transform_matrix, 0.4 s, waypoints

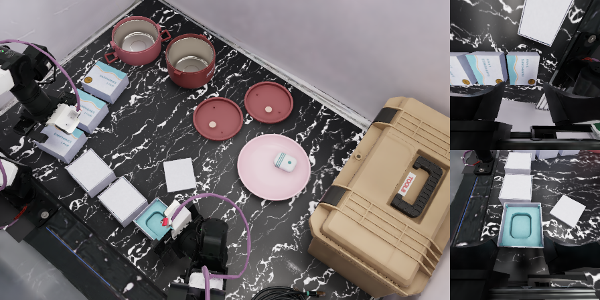R 168 -56 36, 1 94 -34, 100 -1 0, 84. L 168 340 110, 6 -30 -95, -98 -20 0, 91. Camera -17 -356 1131, 37 27 -89, 63 -77 3
right matrix: -0.002 1.000 0.008 0.168 0.337 -0.007 0.941 -0.056 0.941 0.004 -0.337 0.036; gripper: 0.084
left matrix: 0.189 -0.980 0.061 0.168 -0.933 -0.198 -0.300 0.340 0.306 -0.001 -0.952 0.110; gripper: 0.091

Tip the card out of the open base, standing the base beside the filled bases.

right matrix: 0.009 1.000 -0.019 0.154 0.347 0.015 0.938 -0.061 0.938 -0.016 -0.346 0.028; gripper: 0.092
left matrix: 0.189 -0.980 0.058 0.168 -0.935 -0.197 -0.296 0.339 0.301 0.002 -0.953 0.109; gripper: 0.092
